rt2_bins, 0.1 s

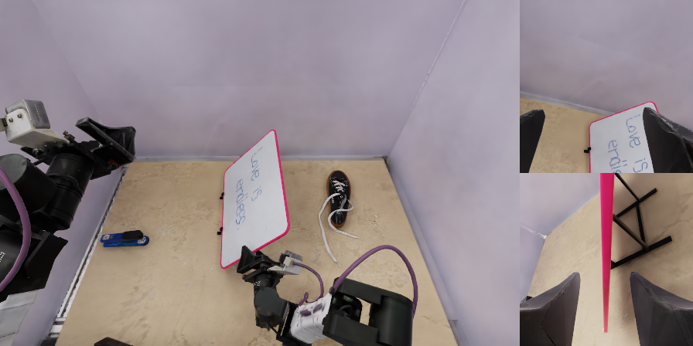R 269 -13 144, 100 8 -3, 4 -74 -67, 46. L 330 254 523, 100 2 8, -1 -93 38, 89. Camera -60 -42 876, 65 1 -76, 1 -100 -1

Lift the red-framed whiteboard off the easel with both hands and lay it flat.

0 128 129 129 129 128 129 126 128 128 128 128 128 128 0
